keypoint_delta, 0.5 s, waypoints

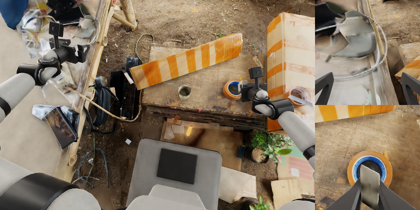R 324 780 280, -10 77 63, 99 1 16, 18. L -387 593 420, 25 58 78, 95 1 -31, 89. Camera 919, -9 96 25, 100 10 0

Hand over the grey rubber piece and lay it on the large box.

R505510502516500503480500497 L496506506504500498496500502
